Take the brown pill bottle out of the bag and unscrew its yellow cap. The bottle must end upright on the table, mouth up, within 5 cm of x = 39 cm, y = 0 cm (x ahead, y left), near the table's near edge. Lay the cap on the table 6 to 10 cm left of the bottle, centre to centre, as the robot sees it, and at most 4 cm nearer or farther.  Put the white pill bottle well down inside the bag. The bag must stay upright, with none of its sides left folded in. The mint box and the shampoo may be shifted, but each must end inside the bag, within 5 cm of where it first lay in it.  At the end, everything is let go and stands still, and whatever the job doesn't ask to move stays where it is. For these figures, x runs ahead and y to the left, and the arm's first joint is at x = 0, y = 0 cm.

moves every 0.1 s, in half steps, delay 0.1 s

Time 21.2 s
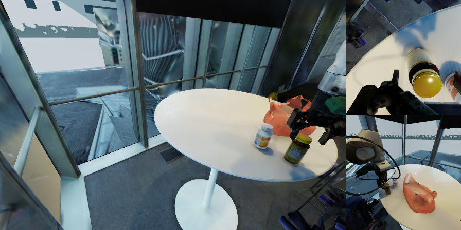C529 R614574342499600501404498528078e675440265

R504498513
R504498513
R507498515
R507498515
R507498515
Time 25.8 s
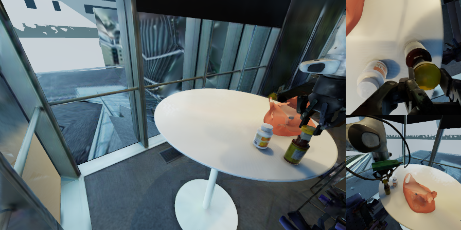C529 R614562344501600497520497402039e687443267

R506454505506500500490
R506472505506502500490
R506486505506502500490
R508494504506502498490
R508496504506502498490
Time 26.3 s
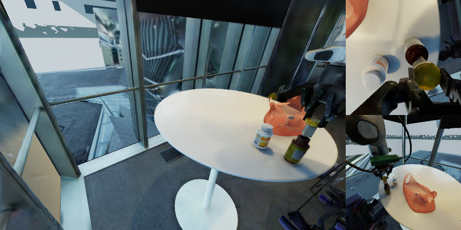C529 R614557344500600497520497402039e691444265

R506496505506502498490
R505496503506502498490
hold
hold
R501502496
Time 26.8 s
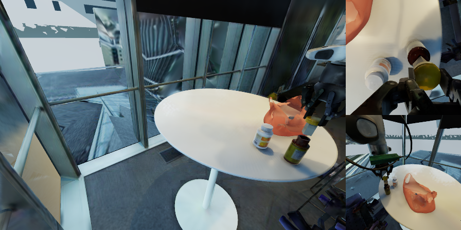C529 R615556345501600500520500402039e692444265

R501504496
R501504496
R499504498
hold
hold
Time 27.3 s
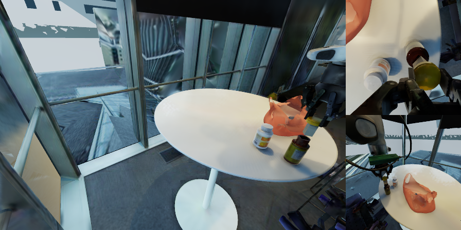C529 R615556344501600500520500402039e692444264

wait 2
R489500497501496502490
R479500492501494502490
R455502476501484502490
R432504464501476502490
R419520456499470503490
R415534455499468503490
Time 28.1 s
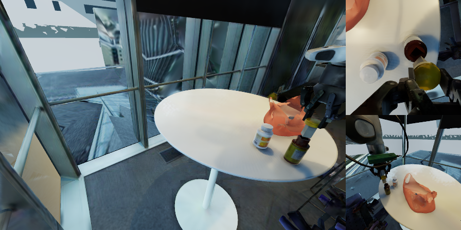C529 R609556340501600501527501404039e690444266

R425560462497470503490
R437580472496474501490
R457572484496482499490
R471582494496486499490
R477590501496490499490
